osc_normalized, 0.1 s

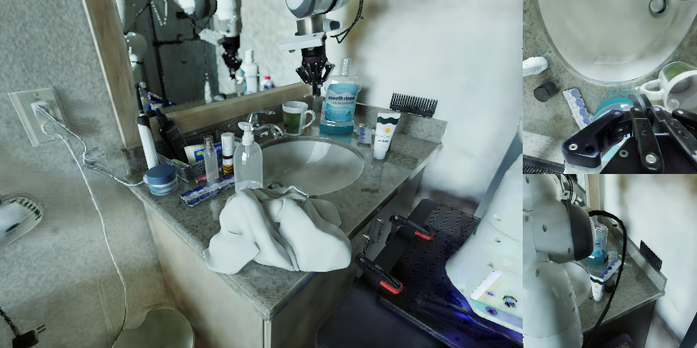R 573 -234 170, -16 -8 -98, 98 11 -17, 8. Camera 85 544 382, 60 -62 -51, -72 -69 0

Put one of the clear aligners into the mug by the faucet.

[0.060, -0.009, -0.009, 0.007, 0.014, 0.042, 1.00]
